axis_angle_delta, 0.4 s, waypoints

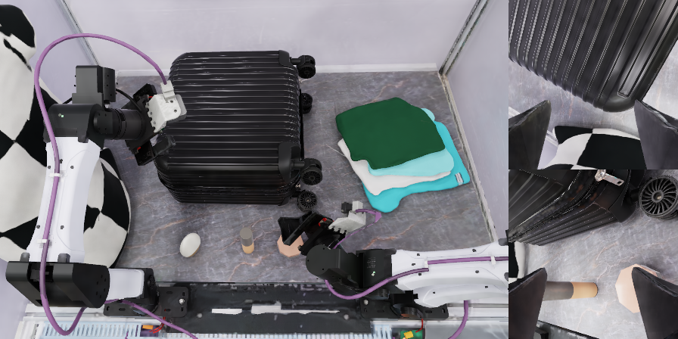R 155 -59 131, 89 33 -32, 1 -72 -70, 86. L 302 245 297, 48 -50 -72, -87 -37 -32, 82. Camera -171 5 969, 49 4 -87, 1 -100 -4

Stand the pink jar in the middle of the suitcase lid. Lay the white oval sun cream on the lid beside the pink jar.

right position: -0.8 -1.1 -2.2; rotation: -0.98 -0.16 0.11 17.9
left position: -7.8 -1.2 -3.7; rotation: 0.67 0.36 -0.65 15.9; gripper: 8.3
